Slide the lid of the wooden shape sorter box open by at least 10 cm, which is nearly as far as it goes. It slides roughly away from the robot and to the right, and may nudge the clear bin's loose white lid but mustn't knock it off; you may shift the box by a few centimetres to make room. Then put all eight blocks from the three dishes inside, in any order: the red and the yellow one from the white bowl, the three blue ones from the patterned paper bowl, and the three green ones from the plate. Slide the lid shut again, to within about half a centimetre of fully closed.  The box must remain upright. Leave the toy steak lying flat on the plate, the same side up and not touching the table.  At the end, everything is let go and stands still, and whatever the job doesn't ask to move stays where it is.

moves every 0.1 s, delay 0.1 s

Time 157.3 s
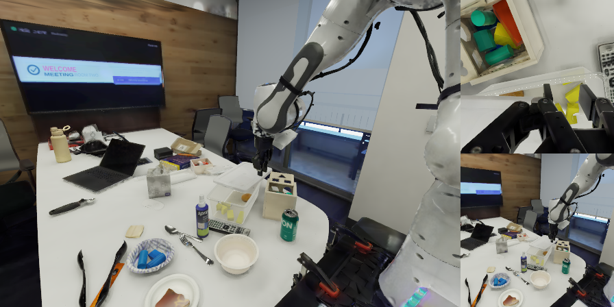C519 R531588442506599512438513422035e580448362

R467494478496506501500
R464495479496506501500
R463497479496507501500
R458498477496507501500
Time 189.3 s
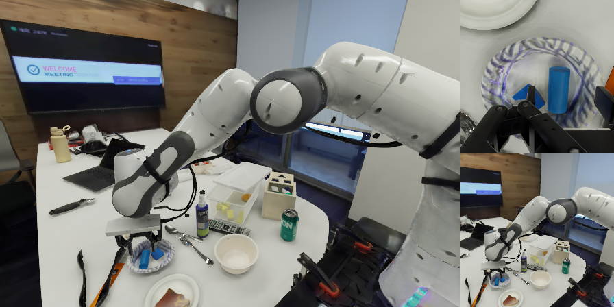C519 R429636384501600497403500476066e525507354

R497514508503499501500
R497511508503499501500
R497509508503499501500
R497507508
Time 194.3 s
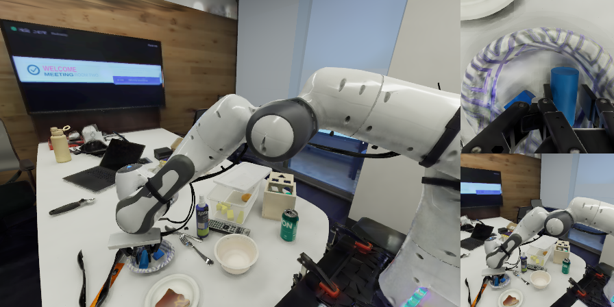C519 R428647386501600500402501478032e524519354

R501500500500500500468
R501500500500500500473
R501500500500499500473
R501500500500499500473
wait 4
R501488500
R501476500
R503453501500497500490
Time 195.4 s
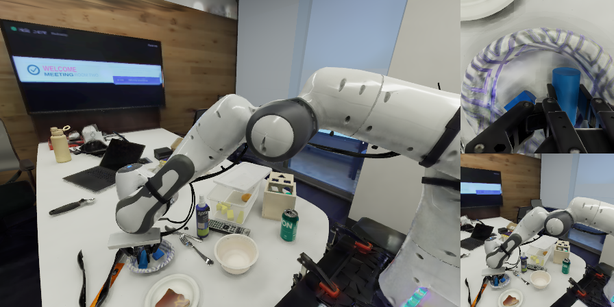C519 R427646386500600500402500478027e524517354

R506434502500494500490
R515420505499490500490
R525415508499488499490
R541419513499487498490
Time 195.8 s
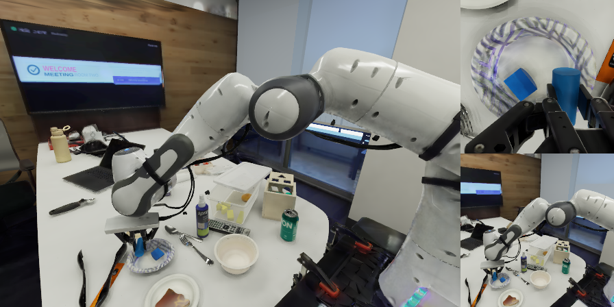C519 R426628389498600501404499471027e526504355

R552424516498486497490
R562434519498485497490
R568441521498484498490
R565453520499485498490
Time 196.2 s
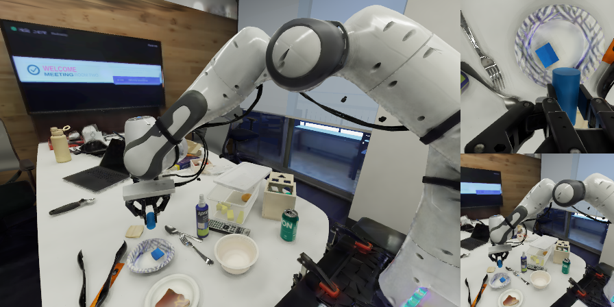C519 R438609398500600500409500459027e534485358

R560462517499487499490
R552469514500488500490
R537478507501490501490
R534481509501490502490
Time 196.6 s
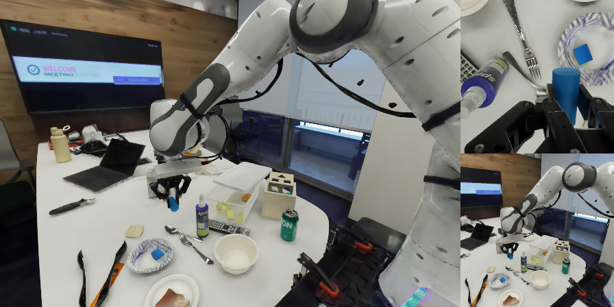C519 R454600405502600499413501450027e543472361

R535482512501490502490
R538481517501489502490
R531482514502491502490
R532483516502491502490
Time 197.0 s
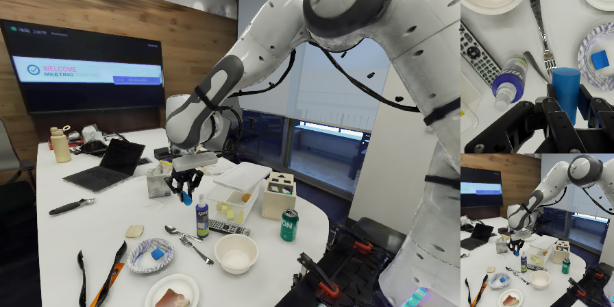C519 R465597411502600498418500443027e550466362

R533484516502491502490
R537484518502490502490
R530486515502491502490
R532486516502491502490
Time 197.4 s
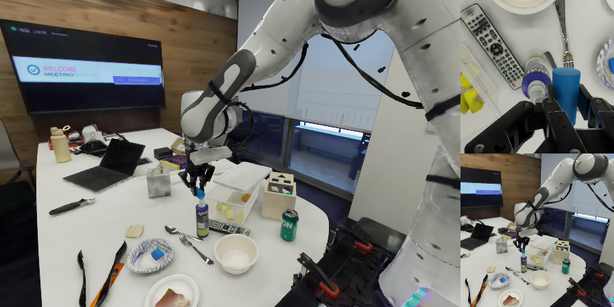C519 R475595416502600498422500438027e555462363

R533487517502490502490
R536487519502489502490
R529488516502491502490
R530489517502491502490
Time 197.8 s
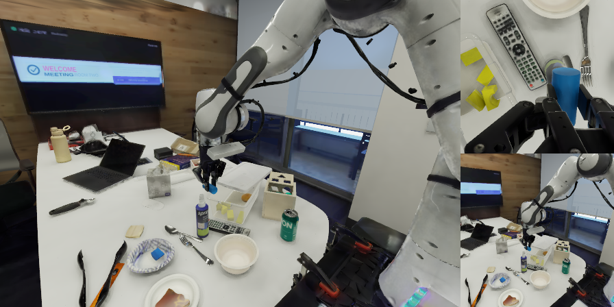C519 R485594422502600498426500432027e560459365

R531490517502490502490
R535491520502489502490
R528491516502491502490
R529491517502491502490
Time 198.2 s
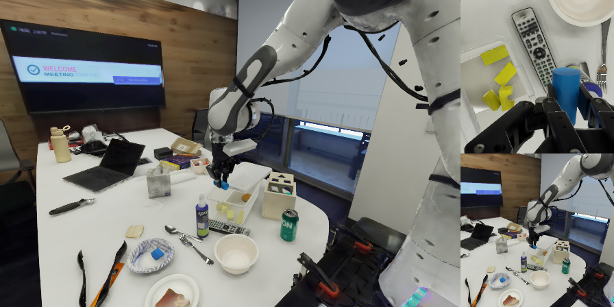C519 R496593428502600498432500427027e565457366

R529492518502490502490
R533493521502489502490
R526493517502491502490
R528494519503491502490
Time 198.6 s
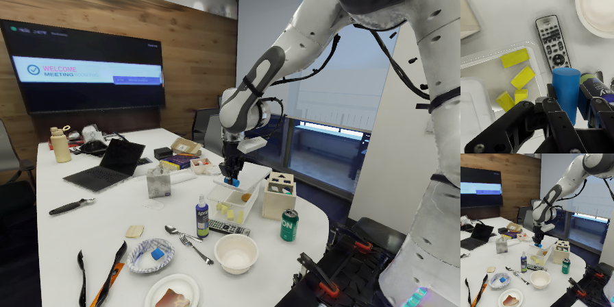C519 R506594434502600497437499422027e569456368

R529494519503491502490
R533495522503490502490
R527494518503491502490
R529495520503491502490
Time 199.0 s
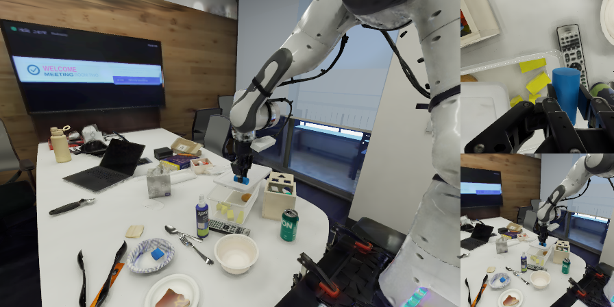C519 R517594440502600498444499417027e573455370

R530496521503490502490
R534498524502489502490
R527497520502491502490
R528498521503491502490
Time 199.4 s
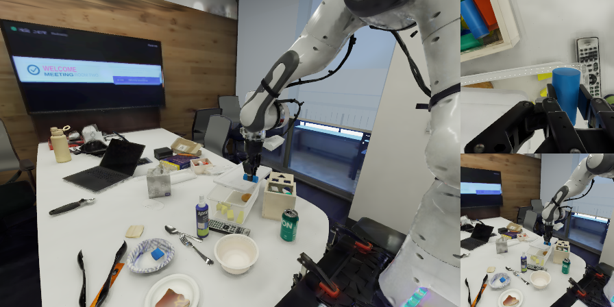C519 R527595446501600497450498414027e577455372

R528500522503491502490
R531502524503490501490
R524502521503492501490
R526505524503491501490
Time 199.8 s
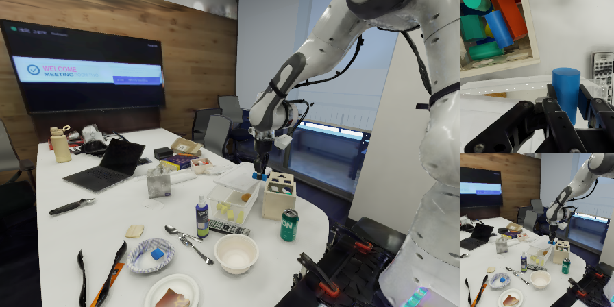C519 R537596451501600497456498410028e580456374

R527508526503490501490
R530510528503490501490
R525509526503491501490
R521508526503492501490
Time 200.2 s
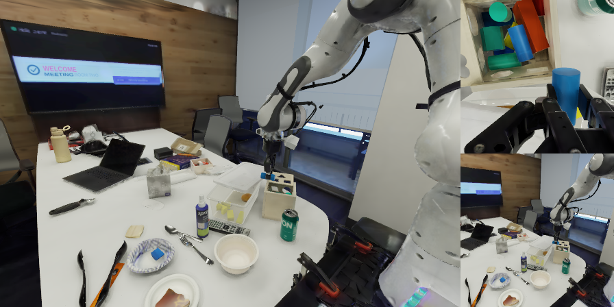C519 R547598455501600497462498408028e584457376

R516507526503492501490
R513506525503493501490
R510506524503494500490
R508505522503494500490
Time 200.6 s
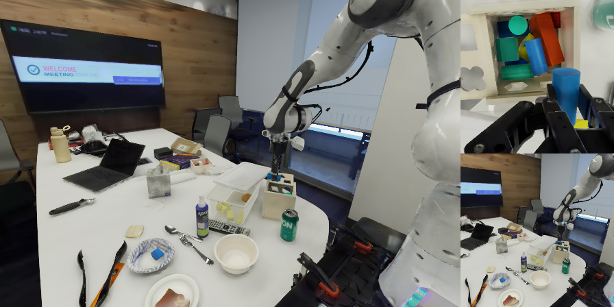C519 R553601459500600497466497406028e586458379

R506504520503495500490
R504503519503495500490
R504503519503495500490
R504503519503495500490
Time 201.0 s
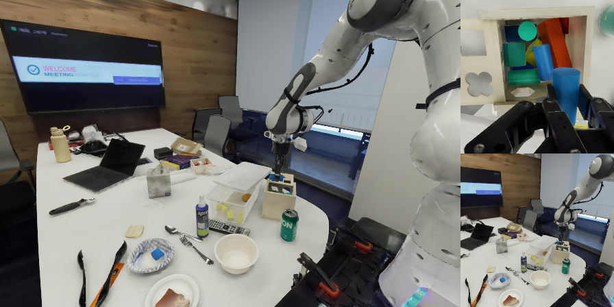C519 R555602461500600497469497405028e587459380

R505503518503496500490
R503502517503496500490
R501501515503497500490
R499500514503497500490
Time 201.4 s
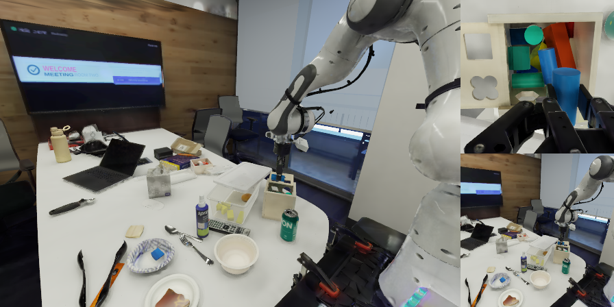C519 R557603462500600497470497405028e588460381

R497499514503497500490
R497499513503497500490
R497499513503497500490
R497500511503498501490
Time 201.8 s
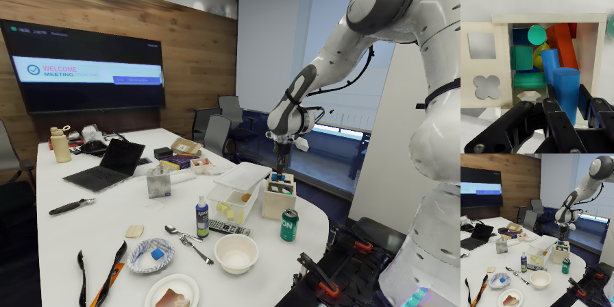C519 R558602464501600498472499404028e588460382

R497501507
R497501503
R498500501
hold
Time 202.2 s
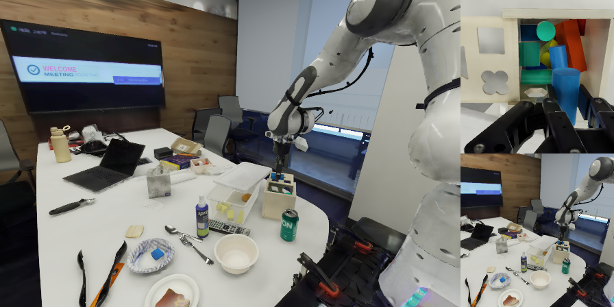C519 R557603466500600500473500404028e588461382

hold
hold
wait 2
R505512505500494500490
R510525511500488500490
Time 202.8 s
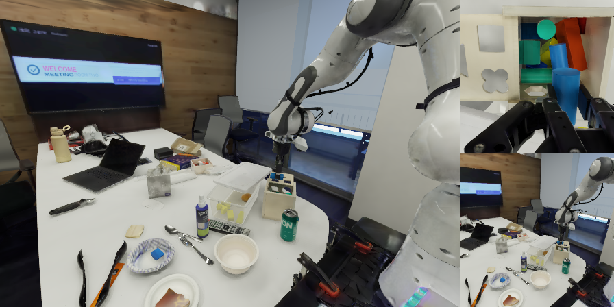C519 R557603466500600500476500403028e589463384

R510528513500488500490
R507533513499492500490
R502533511499496500490
R496531508
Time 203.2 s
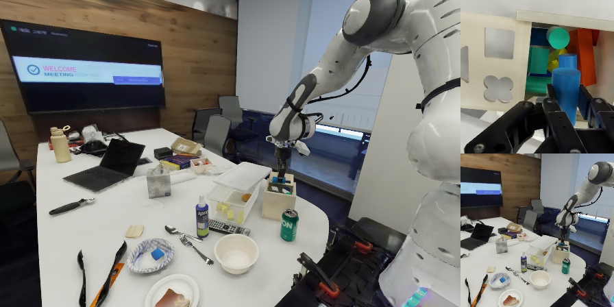C519 R560611468500600500484499401028e589466388

R492527506
R493521505
R494517503
R495514503
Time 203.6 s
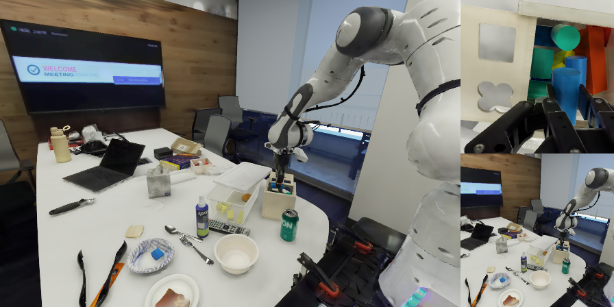C519 R559618469499600499484499401028e589471391

R496512502
R496509501
R496509501
R497509500
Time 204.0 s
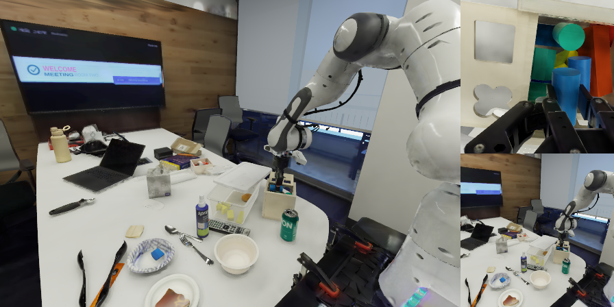C519 R559621469499600499485499401028e589474393

R497511500
R497510500
R497507501
R498504501
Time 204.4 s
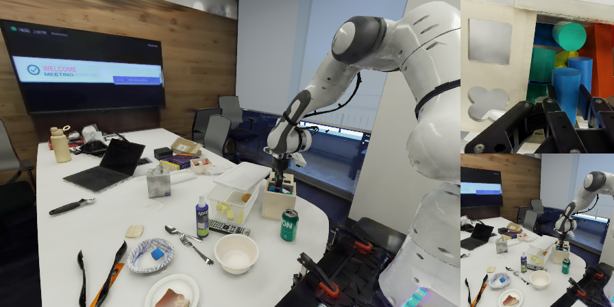C519 R558623469498600499485499401028e588475394

R498502502
R499502501
R499502501
R499502501
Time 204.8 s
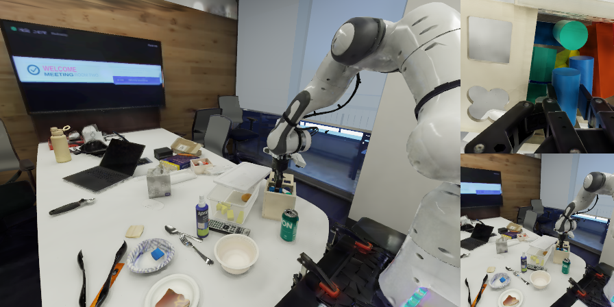C519 R557623469499600499485499401028e588475394

hold
hold
hold
hold
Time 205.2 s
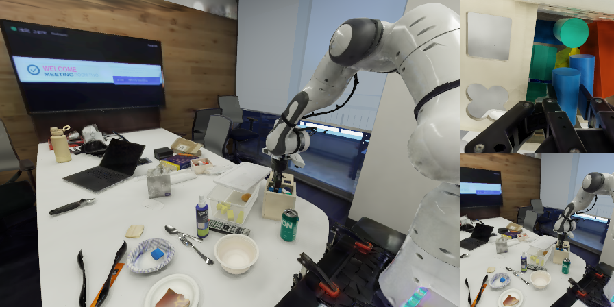C519 R557624469500600499485499401028e587476394

hold
hold
hold
hold
R500500499500500500514
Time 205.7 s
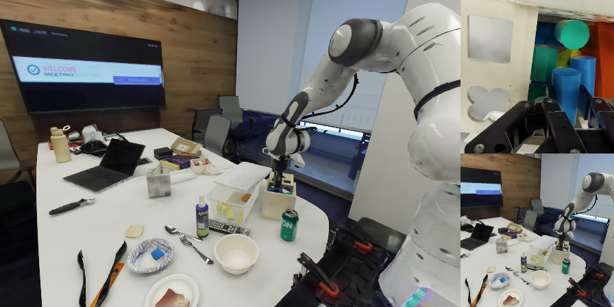C519 R558624470500600499484499401028e587476394

R500500499500500500507
R500500499500500500507
hold
hold
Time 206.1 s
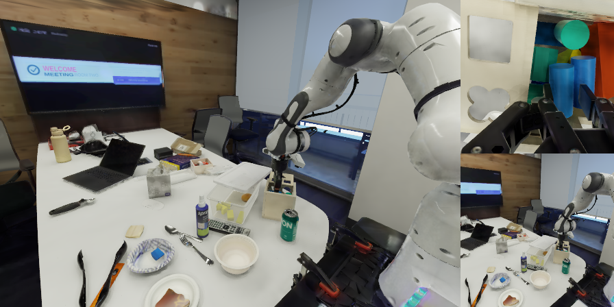C519 R558624470500600499484499401034e587475394

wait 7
R500486499
R500473499
R494452495
R488435489500502500500
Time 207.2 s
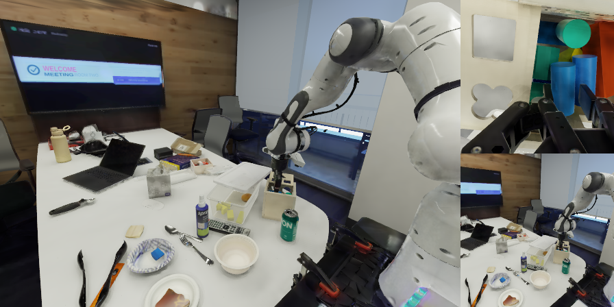C519 R557619472500600502484501401034e587472391

R473430474498504500500
R461431461498506500500
R457445455497506500500
R458459454497506500500
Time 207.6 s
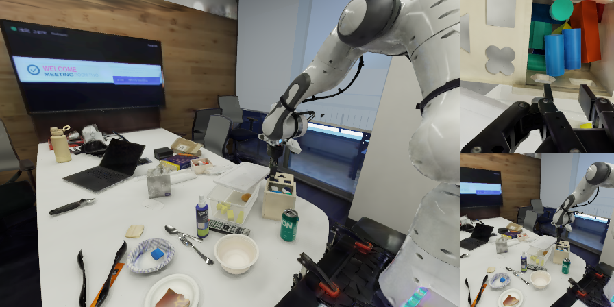C519 R547603468500600503481503402034e585464384

R463470457496506500500
R475479466496505500500
R476482468496505500500
R473483468497505501500
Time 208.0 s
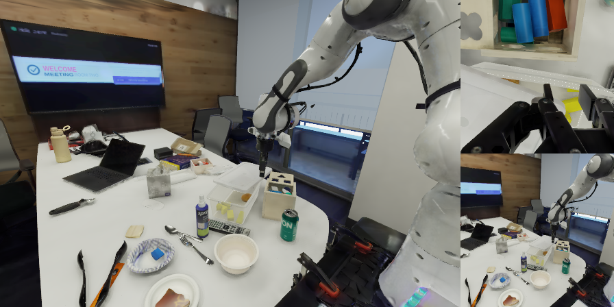C519 R536597459501600503477503403034e581459378

R468482465497505501500
R473483469497504501500
R471483468497504500500
R470484467496505500500
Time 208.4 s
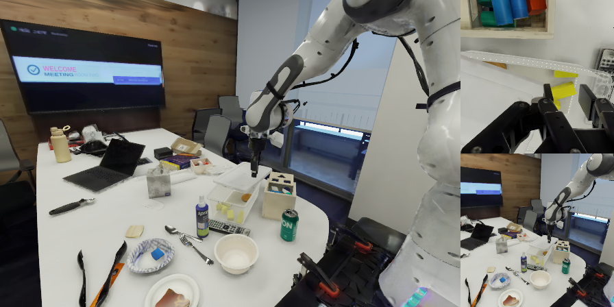C519 R526594453500600503473503404034e578457374

R466484465496505500500
R473486470496504500500
R472487470497504500500
R471488470497505500500
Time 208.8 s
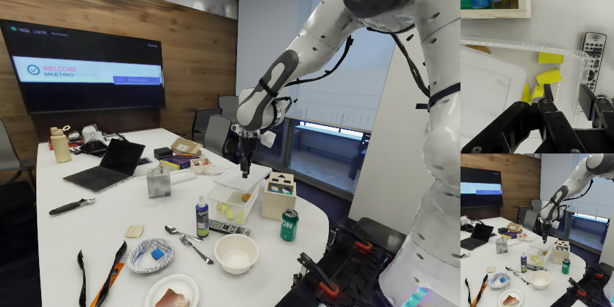C519 R514592445500600503470503405034e574456371

R466488467497505500500
R472489471497504500500
R471489471497504500500
R470490472497504500500
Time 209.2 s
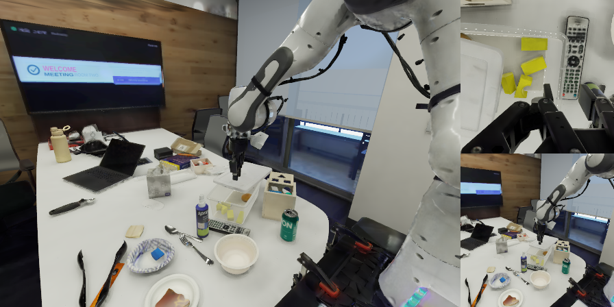C519 R505591438500600503467502406034e572456369

R466490471497505499500
R471491476497504499500
R468493476497504499500
R467495476497504499500
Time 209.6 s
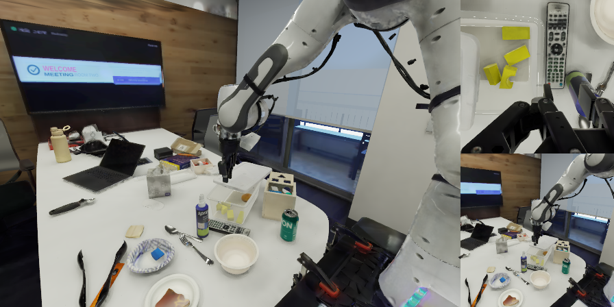C519 R496590431499600503463502407034e568456367

R463498474497504499500
R468500478496504499500
R467503478496504499500
R465505479497504499500
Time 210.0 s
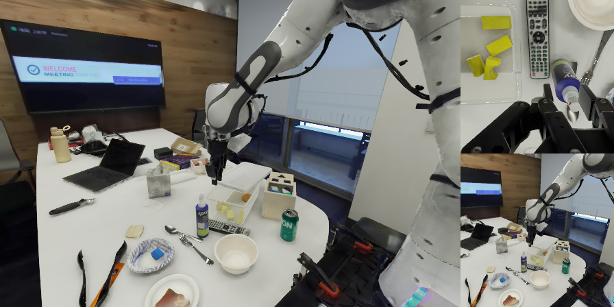C519 R486590424499600502460502408034e564457365

R461506477497504499500
R467505480497503498500
R466507479497503498500
R465508480497504498500
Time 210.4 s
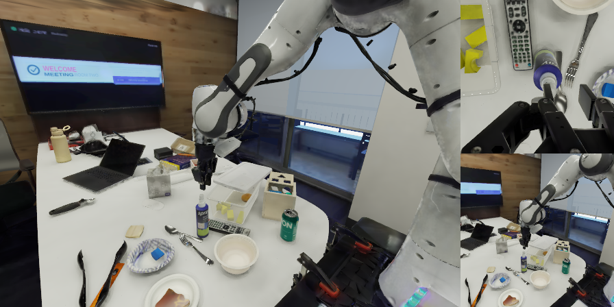C519 R474592417498600502456501410034e558460364

R462510478498504498500
R469509482498503498500
R468512482498503498500
R468514483498504498500
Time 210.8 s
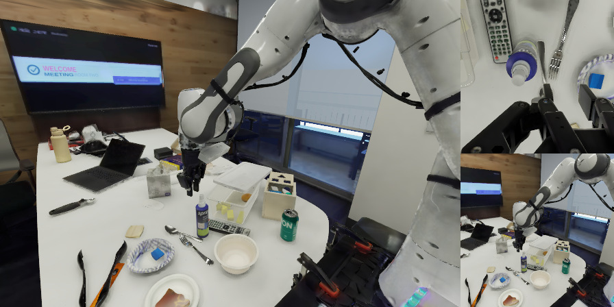C519 R464595410498600501453500412034e553464364

R465517482498504497500
R471514486499503497500
R470518486499503497500
R470521486499504497500
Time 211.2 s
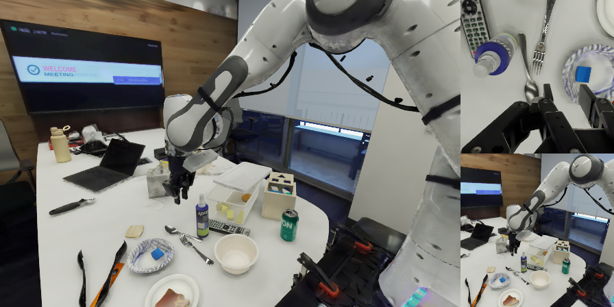C519 R456599404498600500450499413034e548469363

R468525485499504497500
R473522489499503497500
R474526490500503497500
R475530491500504497500
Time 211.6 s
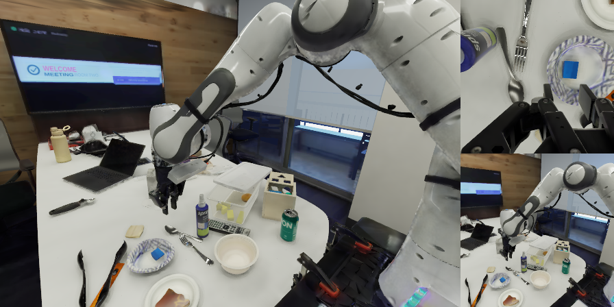C519 R447606398498600500447499415034e541476362

R474535491500504497500
R479529493500503498500
R482534496500503498500
R484538498500504498500
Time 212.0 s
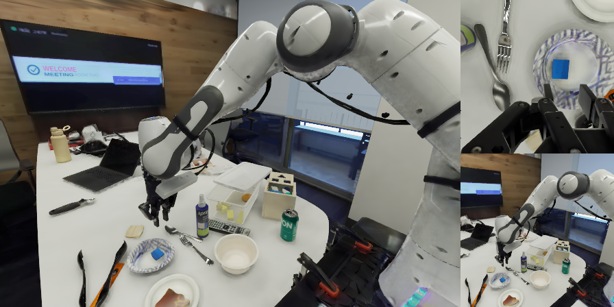C519 R442615394499600500445499417034e536484362

R484541499500504498500
R485536500500503499500
R487534502
R490530504
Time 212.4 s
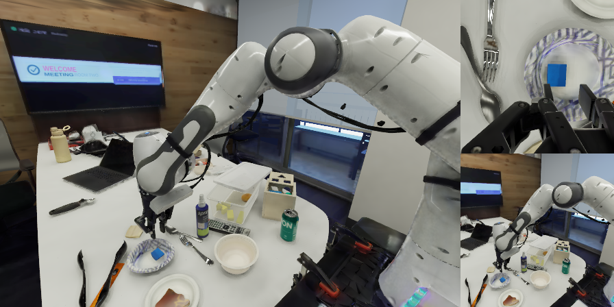C519 R439626392500600499442500419034e532493362

R492526505
R493522505500502500500
R494518504
R494515504
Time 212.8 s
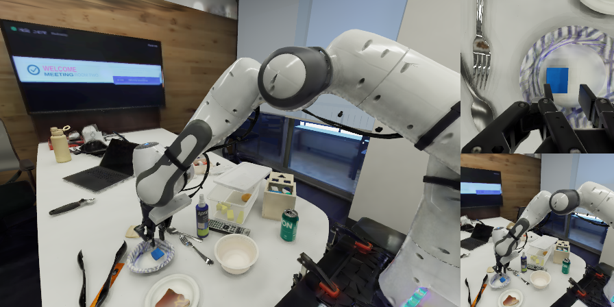C519 R438633393500600499441499419034e530499362

R494513504
R495512504
R495511504
R496511503
